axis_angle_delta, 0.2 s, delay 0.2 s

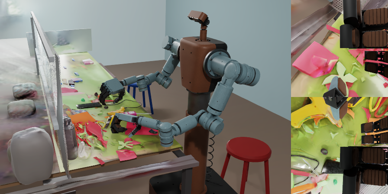R 506 -300 92, 4 -31 -95, -99 11 -8, 50, tips -73 -71 110, -83 -130 118, -61 -144 115, -14 -82 62, 5 -92 53. L 544 171 87, 26 13 -96, 81 -57 14, 62, tips -75 72 110, -85 144 115, -60 155 113, -12 82 61, 8 92 53. Camera 946 1615 842, -32 -88 -34, -94 34 0

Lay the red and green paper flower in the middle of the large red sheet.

right position: 5.3 -10.5 0.1; rotation: -0.38 0.15 -0.91 7.6; gripper: 5.3; thumb: 0.1 0.0 0.0; index: 0.0 0.1 0.0; middle: 0.0 0.1 0.0; ring: 0.0 0.0 0.0; little: 0.0 0.0 -0.1
left position: 0.0 0.0 0.0; gripper: 6.1; thumb: 0.0 -0.1 0.0; index: 0.0 0.1 0.0; ring: 0.0 0.0 0.0; little: 0.0 0.0 0.0
